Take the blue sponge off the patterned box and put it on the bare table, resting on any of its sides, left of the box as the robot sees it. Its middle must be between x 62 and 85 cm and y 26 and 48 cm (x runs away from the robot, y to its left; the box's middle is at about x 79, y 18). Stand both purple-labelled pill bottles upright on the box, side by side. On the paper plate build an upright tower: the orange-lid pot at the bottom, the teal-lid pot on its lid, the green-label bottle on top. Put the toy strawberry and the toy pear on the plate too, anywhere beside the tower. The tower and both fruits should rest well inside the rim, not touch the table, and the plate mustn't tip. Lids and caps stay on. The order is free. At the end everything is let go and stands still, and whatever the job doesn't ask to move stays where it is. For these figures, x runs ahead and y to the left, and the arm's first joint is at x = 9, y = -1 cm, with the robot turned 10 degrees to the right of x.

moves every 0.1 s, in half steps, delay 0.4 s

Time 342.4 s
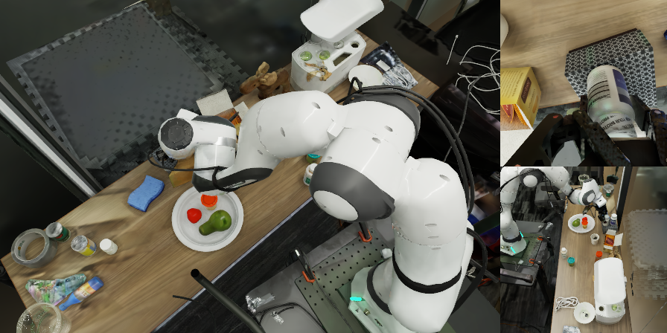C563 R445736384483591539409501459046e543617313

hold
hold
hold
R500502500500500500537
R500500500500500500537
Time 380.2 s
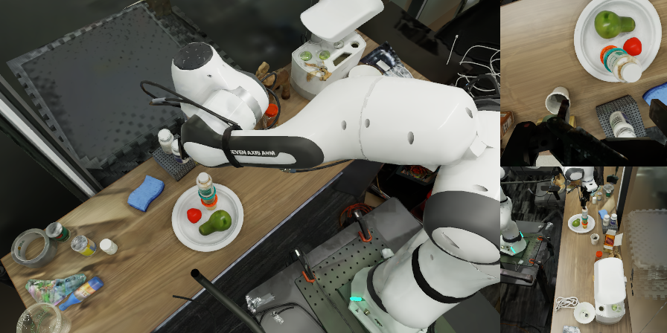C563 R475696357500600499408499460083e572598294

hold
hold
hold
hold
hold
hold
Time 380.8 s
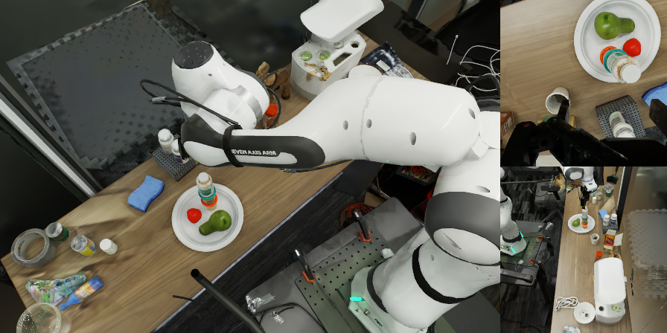C563 R475696357499600499408499460083e573598294

hold
hold
hold
hold
hold
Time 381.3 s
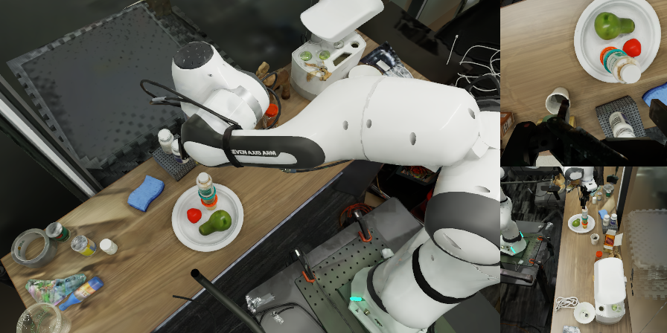C563 R475696357500600499408499460083e573598294

hold
hold
hold
hold
hold
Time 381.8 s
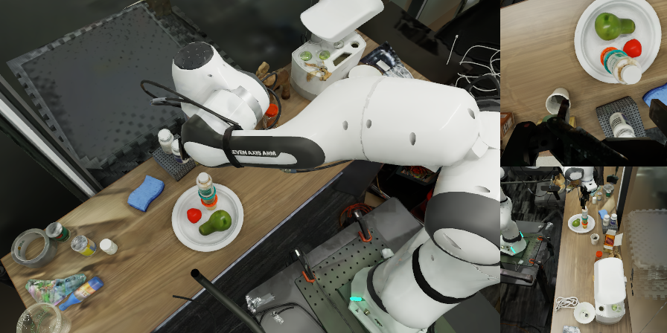C563 R475696357500600499408499460083e573598294

done
